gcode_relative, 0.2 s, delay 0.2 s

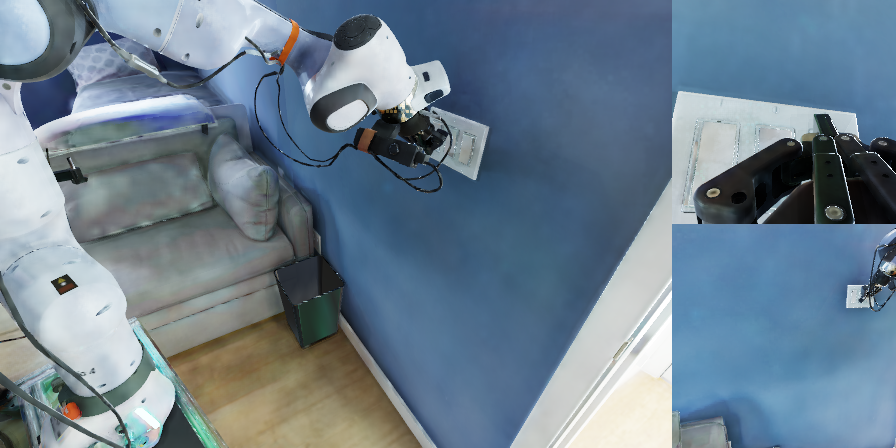R 689 -171 378, 70 -4 -71, 5 100 0, 0. Camera 36 -523 658, 59 59 -56, 70 -72 -2

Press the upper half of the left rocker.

G91 G1 X2.2 Y-0.4 Z0.2 A0.0 B0.0 C0.0 S0.3
